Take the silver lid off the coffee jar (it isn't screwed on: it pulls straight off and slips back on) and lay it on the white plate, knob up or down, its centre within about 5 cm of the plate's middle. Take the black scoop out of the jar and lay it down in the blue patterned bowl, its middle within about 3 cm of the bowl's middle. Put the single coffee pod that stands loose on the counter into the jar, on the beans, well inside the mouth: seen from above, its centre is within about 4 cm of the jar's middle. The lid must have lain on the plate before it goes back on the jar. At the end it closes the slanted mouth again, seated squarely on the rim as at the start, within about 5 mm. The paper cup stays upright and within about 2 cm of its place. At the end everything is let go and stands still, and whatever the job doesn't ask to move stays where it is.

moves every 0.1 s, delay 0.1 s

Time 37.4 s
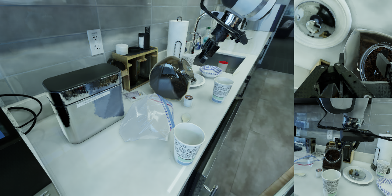C533 R568558421455589510488505401058e630454313

R472508457505493509500
R478515474503496506500
R485516488501499504500
R489515496
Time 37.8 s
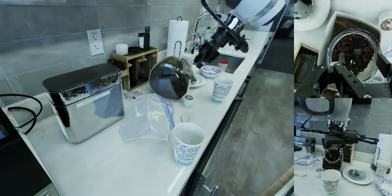C533 R561560410448585510495508400058e632452305

R493511501
R495508503
R495507503
R495506503
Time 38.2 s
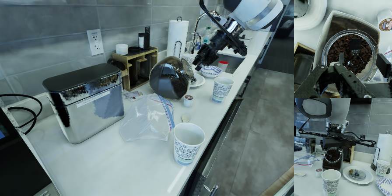C533 R560561409448585510495509401058e632452306

R495505503
R495505503
R496505502
R498504502
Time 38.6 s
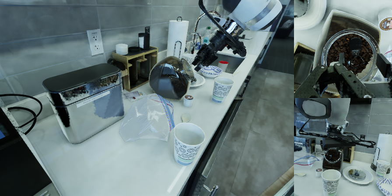C533 R559562409447584510494508401058e631452306

R500502503
R501499503
R500498503
R499497502
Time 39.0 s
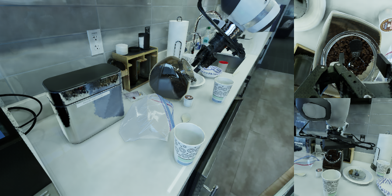C533 R559563410447584510493508401058e631452307

R499498501
hold
hold
hold
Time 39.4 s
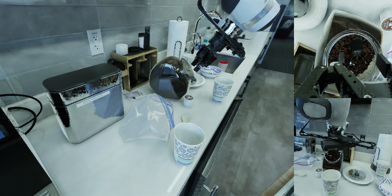C533 R559562410447584511493509401058e631452307

hold
R497502499500498501478
R495505499501497502478
R489510500501495503480
R485515501501494504491
